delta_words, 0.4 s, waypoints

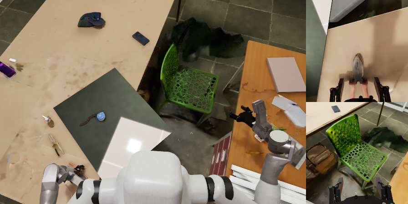R 440 926 360, -31 56 77, 92 -1 38, 70. L -441 1174 57, 0 100 0, -52 0 -85, 66. Camera 1192, 0 91 40, 100 0 0

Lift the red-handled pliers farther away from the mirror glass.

L down 2 ccw 1 close 4
